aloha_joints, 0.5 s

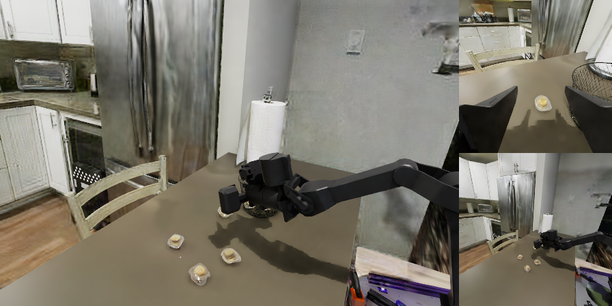R joints -2 107 73 15 24 6, 546 -84 132, 86 -42 -30, -44 -90 3, 64. Camera 249 542 496, 43 -83 -35, -88 -48 6
[-0.027, 1.873, 1.271, 0.270, 0.413, 0.106, 0.74]

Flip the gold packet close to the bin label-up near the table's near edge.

[-0.040, 2.081, 1.214, 0.571, 0.429, 0.125, 0.75]
